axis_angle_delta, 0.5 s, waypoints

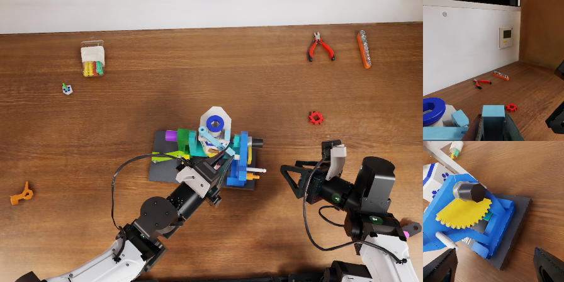R 260 -167 133, 62 65 -44, 34 -73 -59, 61. L 259 -9 235, 70 -71 5, -71 -70 -1, 15. Camera 33 35 906, 36 -2 -93, -4 -100 1

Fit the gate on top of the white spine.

right position: 0.0 0.0 -0.1; rotation: -0.22 0.75 -0.63 0.3; gripper: 6.1
left position: 0.1 0.1 -0.3; rotation: 0.43 0.75 0.51 0.5; gripper: 0.0
